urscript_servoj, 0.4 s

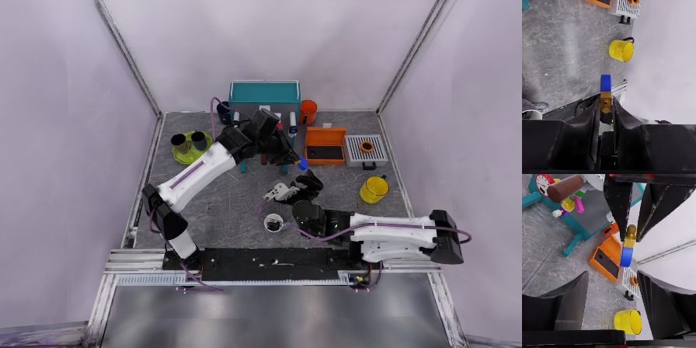R joints 78 61 41 3 67 -34, 209 -88 256, 98 19 -12, 21 -63 75, 68. L joints -47 97 102 -48 10 -66, 263 -68 294, 37 -65 -67, 10 -69 72, 14. Camera -171 29 951, 50 1 -87, 0 -100 -1
servoj([1.3602, 1.0677, 0.7239, 0.0499, 1.1766, -0.5878]) # right
rq_move(48) # right
servoj([-0.8204, 1.6854, 1.7807, -0.8371, 0.1679, -1.1533]) # left
rq_move(211) # left

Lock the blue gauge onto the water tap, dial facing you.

servoj([1.3672, 1.0551, 0.7314, 0.1131, 1.2823, -0.5841]) # right
rq_move(46) # right
servoj([-0.8283, 1.6987, 1.8166, -0.8626, 0.1212, -1.1882]) # left
rq_move(255) # left
